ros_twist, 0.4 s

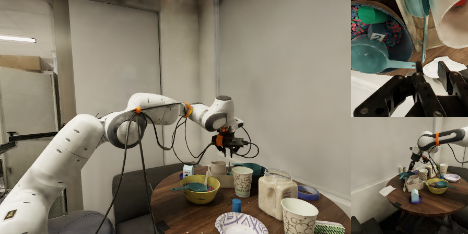R 824 137 139, 36 30 -88, -65 76 0, 28. Camera 181 -563 406, 43 90 -6, 90 -43 -2

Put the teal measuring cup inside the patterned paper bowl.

twist: {linear: {x: 0.001, y: -0.001, z: 0.001}, angular: {x: 0.00, y: 0.00, z: 0.00}}
gripper: {position: 0.028}
